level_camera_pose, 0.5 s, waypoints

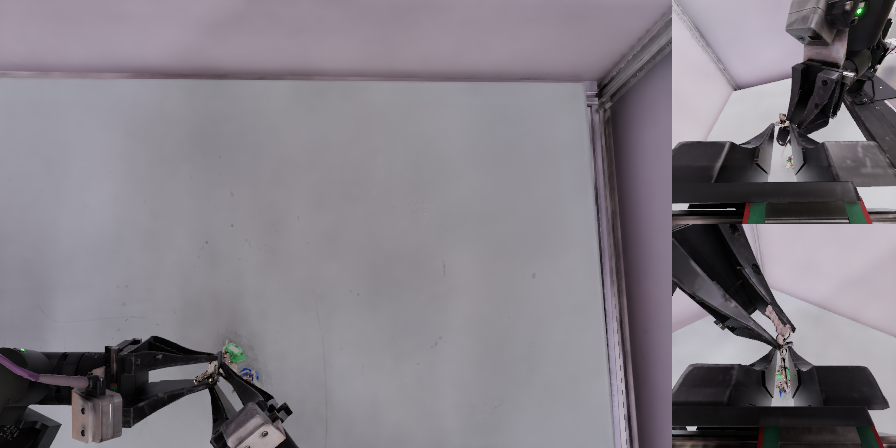R -138 804 -19, -63 1 78, 78 0 63, 17. L -148 771 -15, 100 1 -1, -1 22 -97, 23. Camera 1016, 0 98 20, 100 0 0
R466701245437501578578500563017 L463693246600501499499522403023

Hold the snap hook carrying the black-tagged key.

R468703244439503579579500561018 L463693246600500499499523403000
